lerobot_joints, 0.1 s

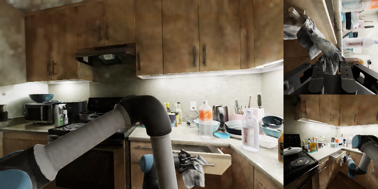R joints -211 -22 101 -250 -108 -83, 644 -321 -19, 65 -75 -16, 4 -17 98, 24. Camera -70 -312 368, 93 38 0, 38 -93 -2
{"j1.pos": -211.2, "j2.pos": -21.9, "j3.pos": 101.1, "j4.pos": -249.5, "j5.pos": -107.7, "j6.pos": -82.7, "grip.pos": 28}

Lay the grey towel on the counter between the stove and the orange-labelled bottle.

{"j1.pos": -209.6, "j2.pos": -27.2, "j3.pos": 100.4, "j4.pos": -243.1, "j5.pos": -108.1, "j6.pos": -86.8, "grip.pos": 16}
